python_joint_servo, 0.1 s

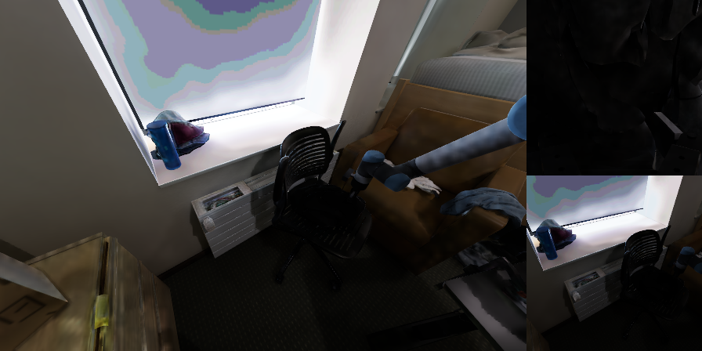R joints -168 -28 89 -151 -90 -24, 622 273 -203, 0 0 -100, 60 -80 0, 55. Camera 119 874 488, 74 -15 -65, -18 -98 2
arm.servo_j([-2.925, -0.486, 1.550, -2.635, -1.576, -0.426])
arm.gripper.move(0.055)

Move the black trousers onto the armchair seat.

arm.servo_j([-2.925, -0.482, 1.551, -2.636, -1.572, -0.426])
arm.gripper.move(0.015)
